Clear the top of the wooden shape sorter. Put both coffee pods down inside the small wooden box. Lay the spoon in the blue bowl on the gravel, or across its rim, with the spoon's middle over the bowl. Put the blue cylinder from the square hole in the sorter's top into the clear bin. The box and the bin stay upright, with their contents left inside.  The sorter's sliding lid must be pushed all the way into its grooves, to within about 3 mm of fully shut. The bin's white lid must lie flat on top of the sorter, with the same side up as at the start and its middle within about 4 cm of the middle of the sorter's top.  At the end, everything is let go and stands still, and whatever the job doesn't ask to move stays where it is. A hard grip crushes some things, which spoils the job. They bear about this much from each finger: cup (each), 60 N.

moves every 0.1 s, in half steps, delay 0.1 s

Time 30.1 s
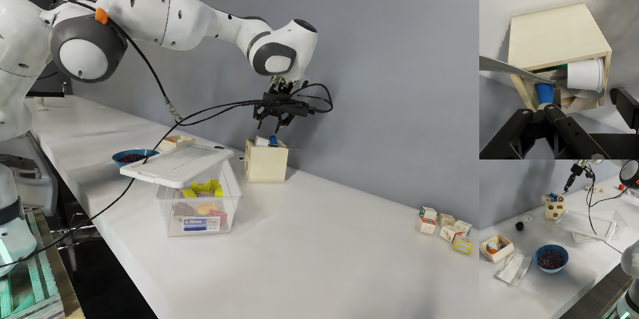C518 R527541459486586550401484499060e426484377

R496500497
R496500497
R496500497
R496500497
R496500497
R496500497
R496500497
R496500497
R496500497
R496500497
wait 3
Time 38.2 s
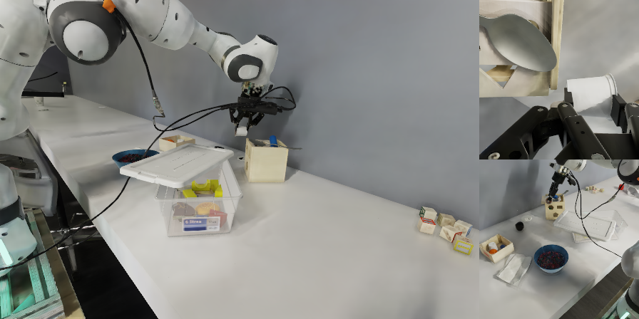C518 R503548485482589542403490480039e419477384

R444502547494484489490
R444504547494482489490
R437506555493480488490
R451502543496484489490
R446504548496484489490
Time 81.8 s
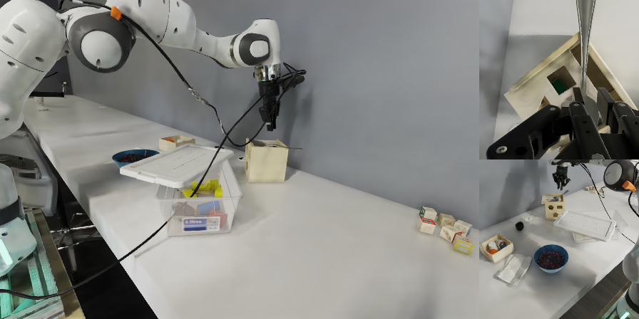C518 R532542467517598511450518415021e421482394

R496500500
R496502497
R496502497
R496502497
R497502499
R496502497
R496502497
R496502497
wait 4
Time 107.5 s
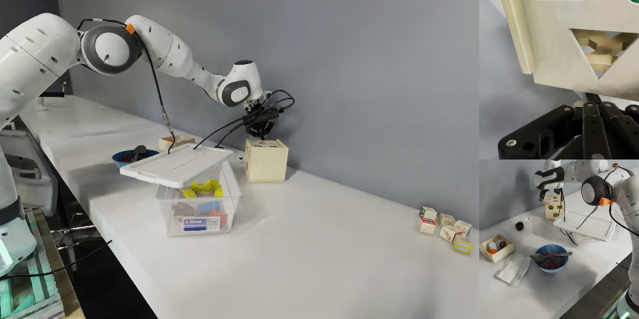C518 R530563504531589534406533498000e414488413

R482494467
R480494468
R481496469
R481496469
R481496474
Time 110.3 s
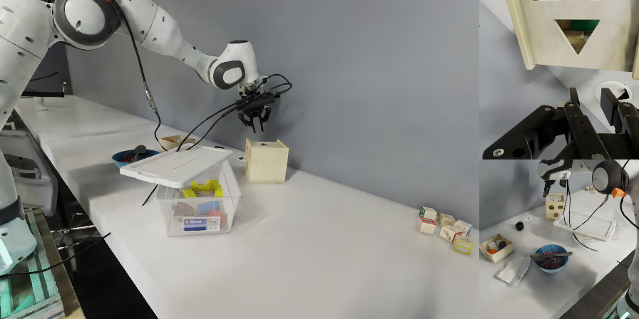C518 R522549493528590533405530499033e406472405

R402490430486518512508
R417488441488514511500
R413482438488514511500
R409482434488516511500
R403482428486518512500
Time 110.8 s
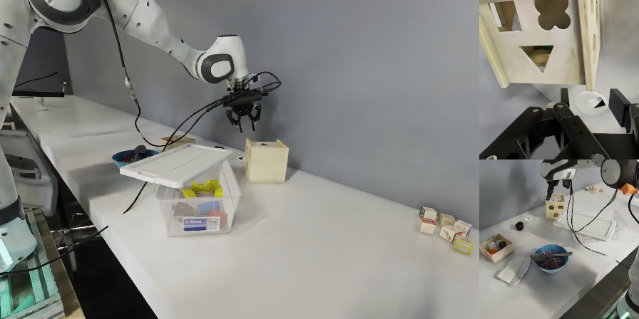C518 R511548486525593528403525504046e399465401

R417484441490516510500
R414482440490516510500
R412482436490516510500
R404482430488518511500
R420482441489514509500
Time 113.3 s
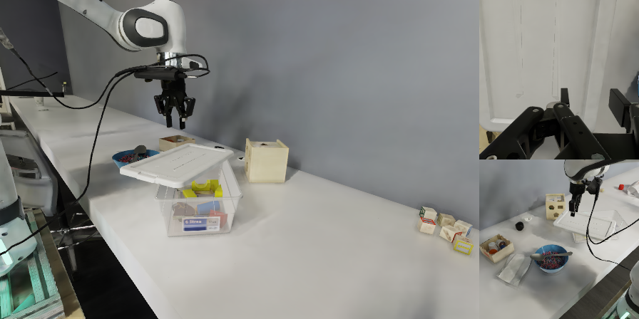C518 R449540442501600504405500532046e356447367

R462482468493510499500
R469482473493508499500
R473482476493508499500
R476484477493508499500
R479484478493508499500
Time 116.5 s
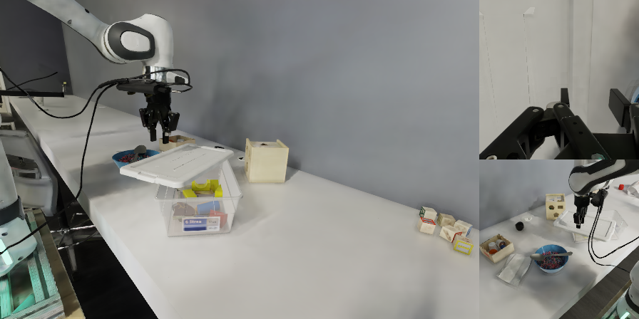C518 R438552434498600498408499538046e351448363

R507536505504498495500
R507530505504498495500
R508526507504498495500
R508520507504498495500
R507520505
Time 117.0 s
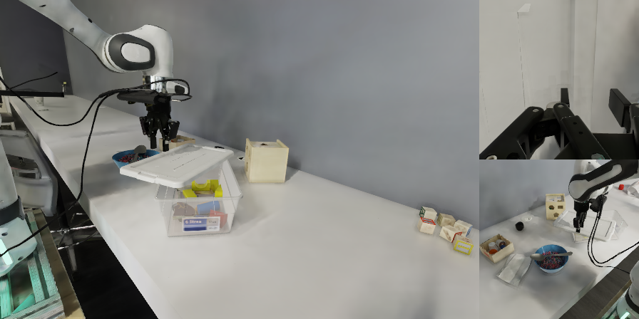C518 R438558434498600498408499538046e353447365

R507520505
R507520505
R509516504
R509510504
R510506506
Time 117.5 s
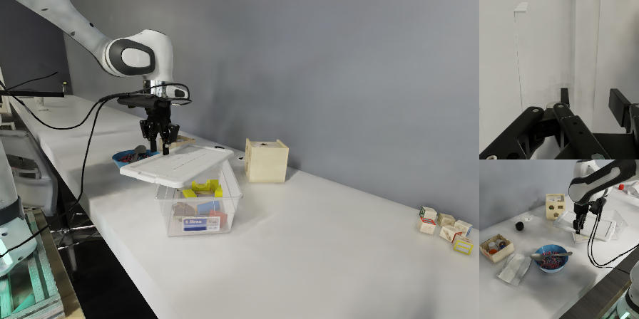C518 R438561434498600498408499538046e354447366

R510504506
R509504504
R509504504
R506504503
R504502500
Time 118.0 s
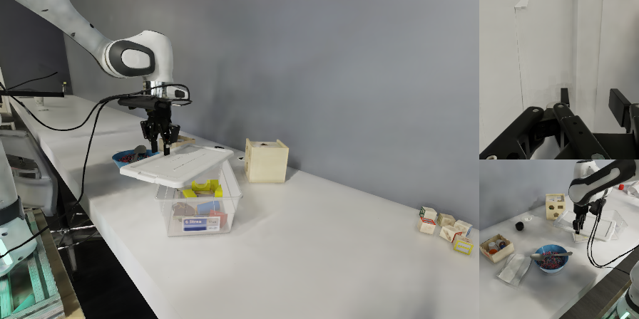C518 R439561434499600499408500538046e354447366

hold
hold
hold
hold
hold
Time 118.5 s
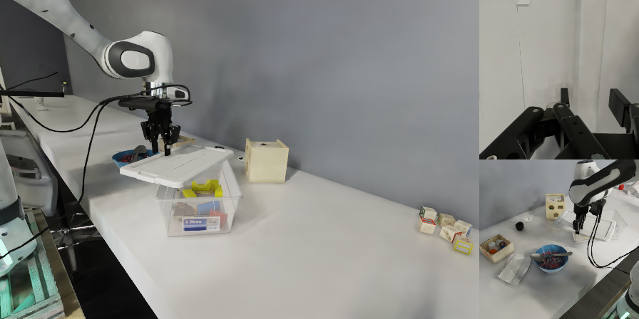C518 R439561434500600499407500537046e354447366

hold
hold
R498498501500500500460
R498498501500500500460
R498498501500500500460
R498498501500500500467
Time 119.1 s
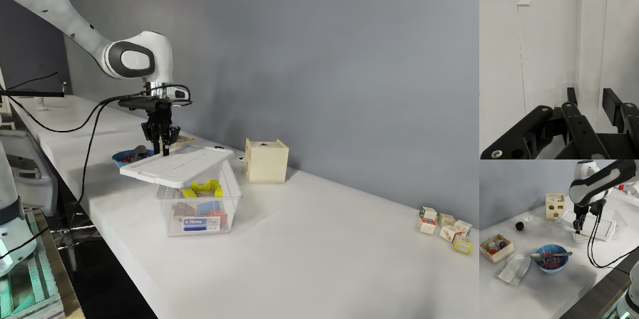C518 R439561434500600499407500537028e354447366

R498498501500500500476
R498498501500500500478
R498498501500500500479
R498498501500500500479
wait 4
R498454501
R498408501
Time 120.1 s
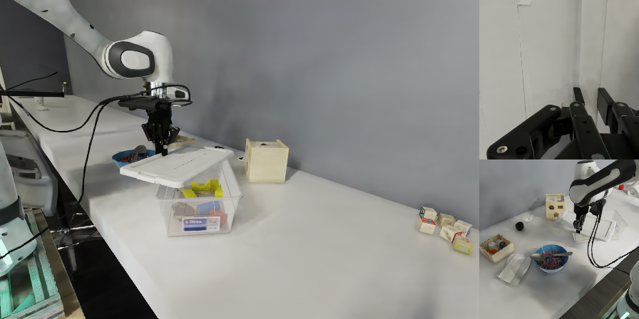C518 R439561434500600499407500537021e353447365

R498412501
R498430501
R496462500
R495486498
R496496500
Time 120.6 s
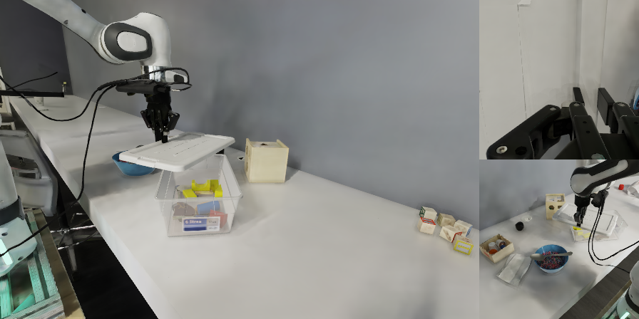C518 R440551434502600501407501537021e349448362

R498496501
R500496504
R503496505
R503500505
R502502504
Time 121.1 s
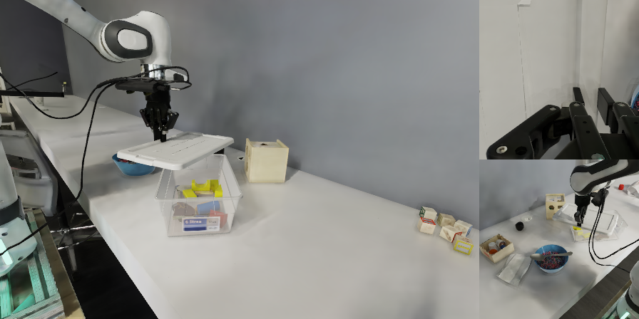C518 R439550434500600500407500537021e349448362

R502504504
hold
hold
hold
hold
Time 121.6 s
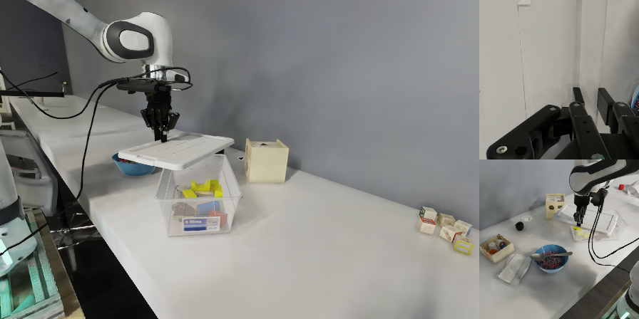C518 R439550435500600499407500537021e350448363

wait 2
R526494511500492500490
R552486524500482500490
R577482533500474500490
R594484537499470503490
R601490538499470503490
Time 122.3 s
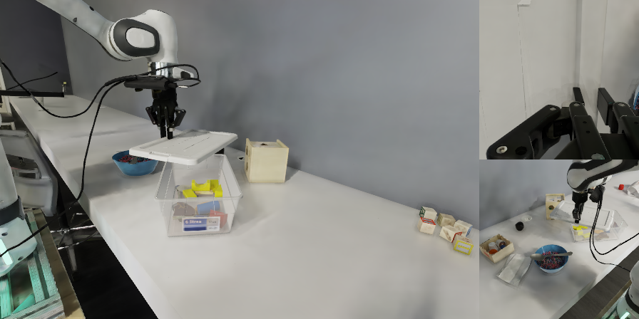C518 R445547438501600500404501529021e354447366

R603492537497468504490
R602494540497468504490
R601496543497466504490
R599496543499466503490
R600496545499466503490
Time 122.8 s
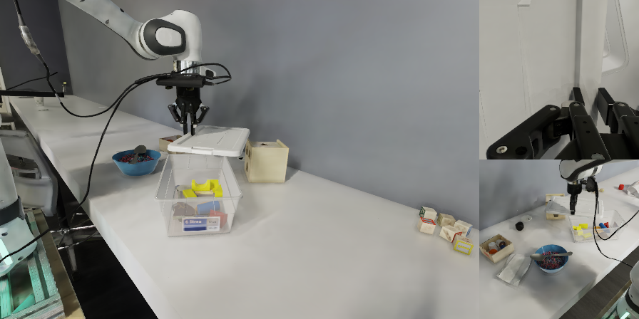C518 R462545444501600499400501509021e367448376

R600498545500466504490
R600496545500466504490
R602498544500466504490
R604500543501466502490
R604500543501466502490
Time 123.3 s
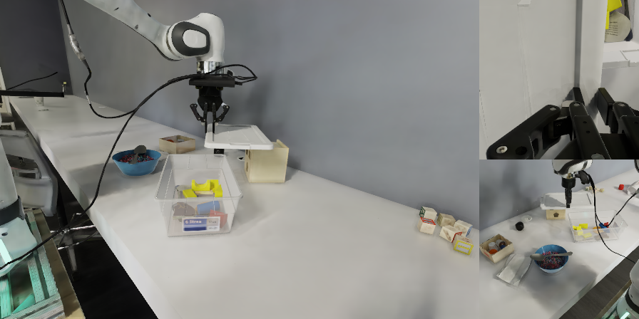C518 R478544452501600499401501487021e380452387

R606502542501468502490
R607504541502470504490
R609506540502470504490
R609512540502472504490
R604516539502474504490
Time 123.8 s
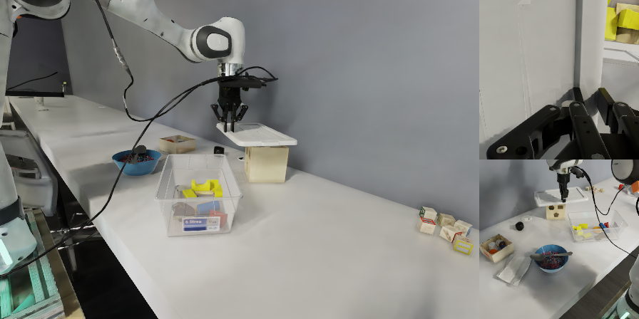C518 R494544459501600499406501467021e393460396

R593518536501476502490
R579518532501480502490
R556512524504488503490
R538516515504494503490
R525520509
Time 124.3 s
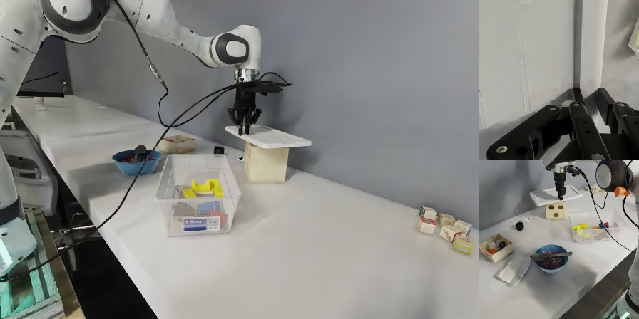C518 R507548465501600498411500455021e404469403

R517522502
R513522502
R512522500
R513518502
R514520501
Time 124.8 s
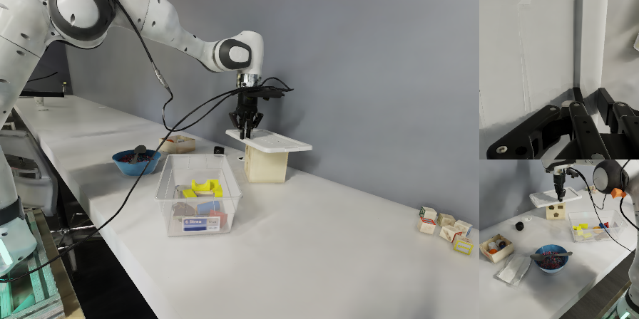C518 R508551465500600497411498454021e406472405

R514520501506500499490
R514518501506500499490
R515512503508500498490
R514510501508500498490
R514510501508500498490
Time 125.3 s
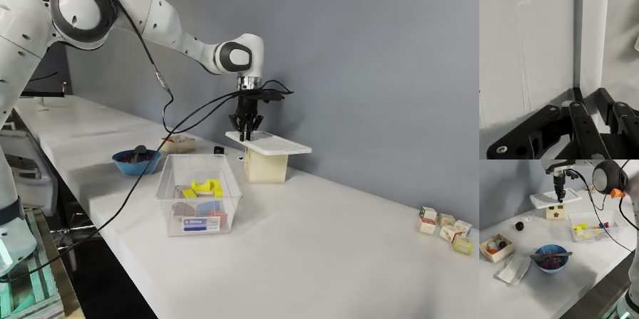C518 R508553465499600497411497454021e407473405

R514510501507500496490
R513510502505500497490
R509508500
R504506498
R499502498
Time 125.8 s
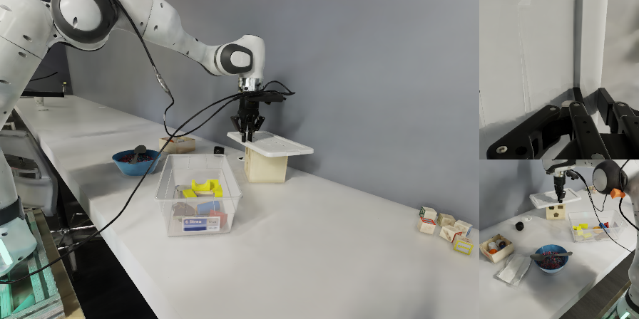C518 R510554466500600499411499454021e407473405

hold
R495500498
R495498498
R495498498
R495498498
R495498498
R495498498
R495498498
R495498498
R496498497
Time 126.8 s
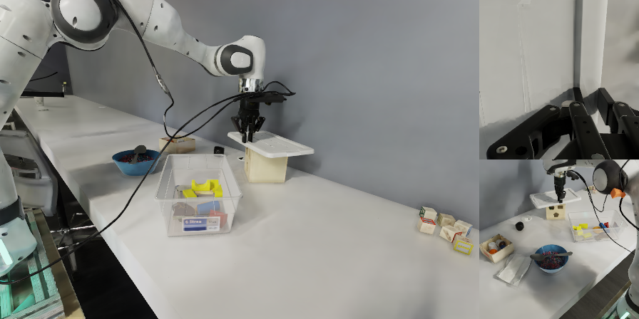C518 R510555466500600499411500454021e407473404

hold
hold
hold
hold
hold
R500500500500500500525
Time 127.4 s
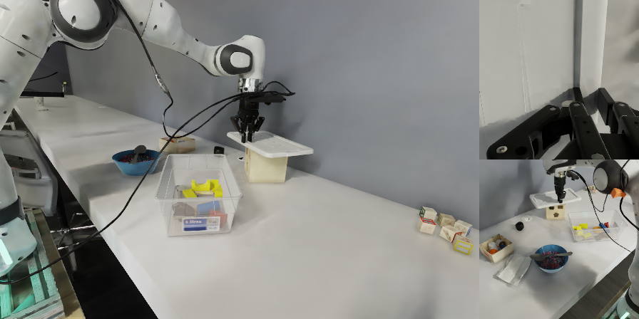C518 R509555466500600499411500454021e407473404

R500500500500500500524
R500500500500500500524
R502498499500500500517
R502498499500500500509
hold
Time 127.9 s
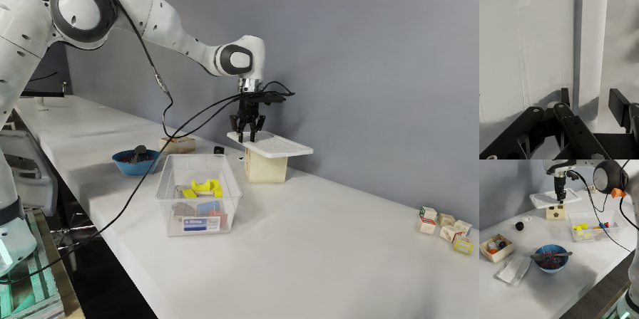C518 R509555465500600499411500454045e407472404

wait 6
R494466494
R488430486
R482398480
R478378476
R485406481
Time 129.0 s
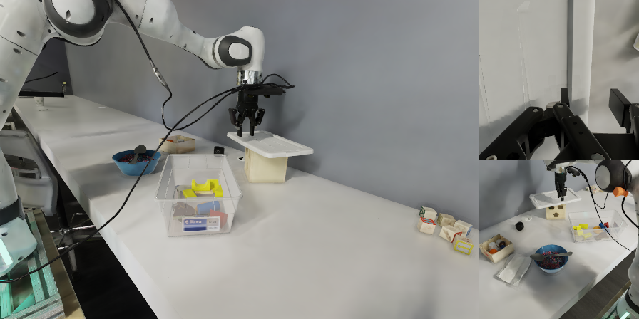C518 R508546464500600500411500454046e405470403

R493446488
R502484495
R505504497
R506510499
R508510498
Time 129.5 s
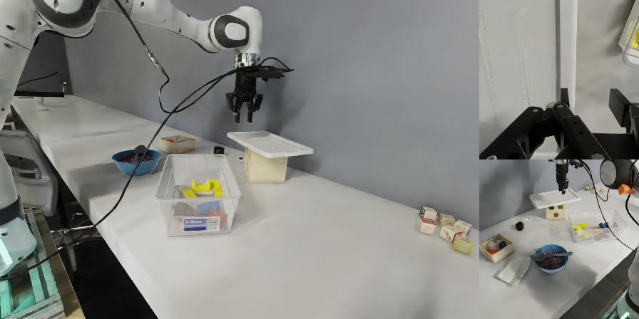C518 R505536462500600501411501454046e402467400

R509508500
R509504500
R510500501
R507496501
R505496502
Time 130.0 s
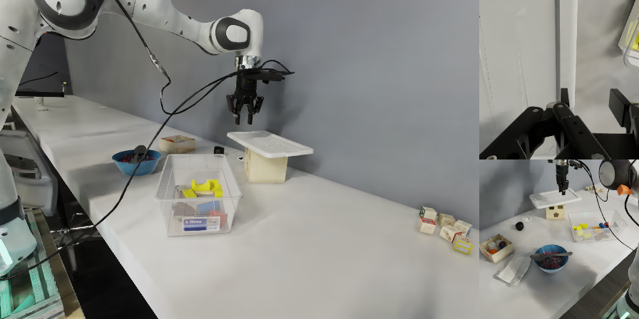C518 R506538462499600500411499454046e403467401

R503496501
hold
hold
hold
hold
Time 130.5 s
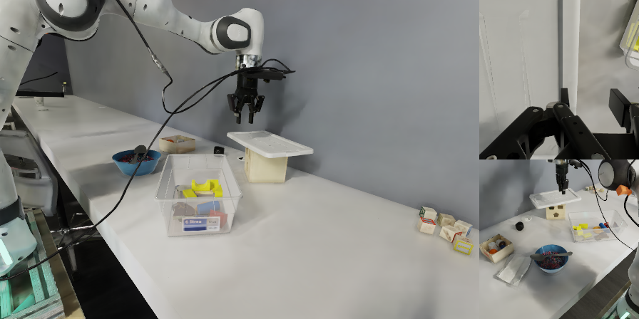C518 R507537462500600499411500454046e403468401

hold
hold
hold
hold
hold
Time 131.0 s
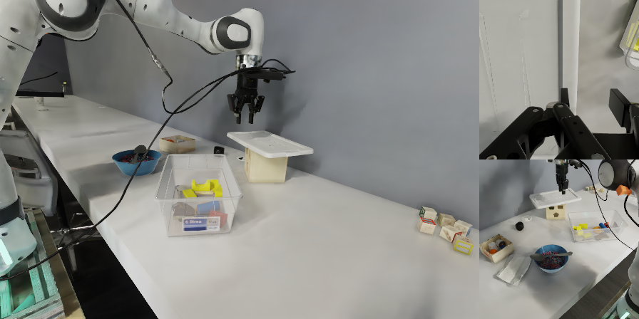C518 R507537462500600499411500454046e403468401

hold
hold
hold
hold
hold
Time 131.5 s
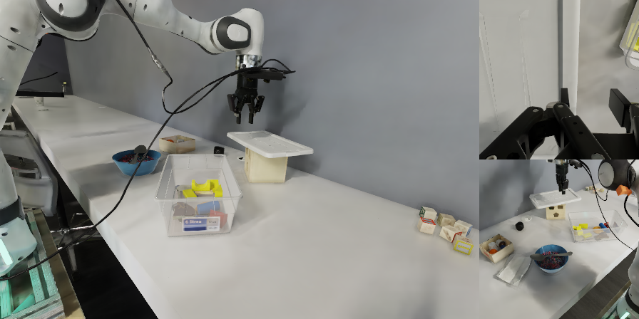C518 R507537462500600499411500454046e403468401

done
